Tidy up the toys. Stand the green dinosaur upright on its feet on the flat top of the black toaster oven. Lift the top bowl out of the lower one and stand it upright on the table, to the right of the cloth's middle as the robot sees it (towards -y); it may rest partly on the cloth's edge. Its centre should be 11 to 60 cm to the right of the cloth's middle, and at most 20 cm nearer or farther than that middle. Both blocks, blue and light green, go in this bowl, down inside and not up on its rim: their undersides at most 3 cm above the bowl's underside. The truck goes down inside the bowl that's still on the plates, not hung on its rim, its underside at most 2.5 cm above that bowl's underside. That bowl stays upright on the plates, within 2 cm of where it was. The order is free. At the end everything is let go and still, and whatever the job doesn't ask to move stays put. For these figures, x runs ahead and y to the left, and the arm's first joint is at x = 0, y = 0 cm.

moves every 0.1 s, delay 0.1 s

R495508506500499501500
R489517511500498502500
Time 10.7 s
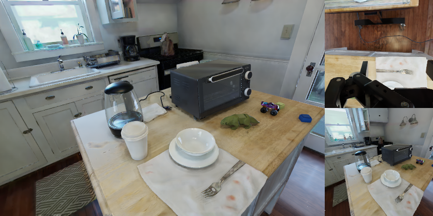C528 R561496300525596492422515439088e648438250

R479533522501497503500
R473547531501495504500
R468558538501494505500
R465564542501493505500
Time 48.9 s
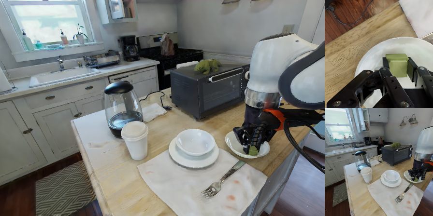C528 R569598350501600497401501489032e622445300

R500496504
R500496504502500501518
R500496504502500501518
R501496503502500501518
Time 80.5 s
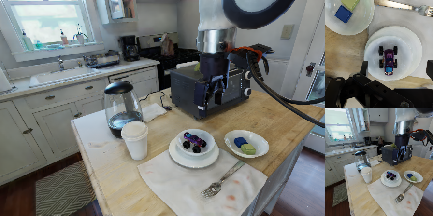C528 R533560352500600500432500426088e620442289

done
